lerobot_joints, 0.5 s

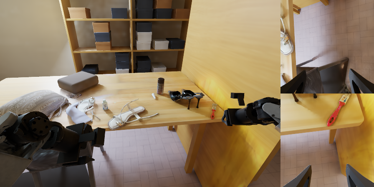R joints -43 -67 42 110 -112 -45 -53, 650 -358 103, 67 -1 -74, -2 -100 0, 51. L joints 17 57 -7 -135 -16 44 84, 455 214 143, 42 -38 -82, -90 -5 -44, 63. Torso joints -501. Base. Camera 148 58 520, 87 0 -49, 0 -100 0
{"right_j1.pos": -43.3, "right_j2.pos": -67.1, "right_j3.pos": 41.9, "right_j4.pos": 109.6, "right_j5.pos": -112.1, "right_j6.pos": -44.7, "right_j7.pos": -53.1, "right_grip.pos": 56, "left_j1.pos": 16.9, "left_j2.pos": 56.7, "left_j3.pos": -7.1, "left_j4.pos": -134.5, "left_j5.pos": -15.9, "left_j6.pos": 43.9, "left_j7.pos": 84.1, "left_grip.pos": 70, "t1.pos": -501.4, "forward.pos": 0.0, "left.pos": 0.0, "turn_left.pos": 0.0}

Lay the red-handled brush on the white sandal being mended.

{"right_j1.pos": -43.3, "right_j2.pos": -67.1, "right_j3.pos": 41.8, "right_j4.pos": 109.6, "right_j5.pos": -112.1, "right_j6.pos": -44.7, "right_j7.pos": -53.1, "right_grip.pos": 56, "left_j1.pos": 16.9, "left_j2.pos": 56.7, "left_j3.pos": -7.1, "left_j4.pos": -134.5, "left_j5.pos": -15.9, "left_j6.pos": 43.9, "left_j7.pos": 84.1, "left_grip.pos": 70, "t1.pos": -501.4, "forward.pos": 21.5, "left.pos": 12.6, "turn_left.pos": -1.1}
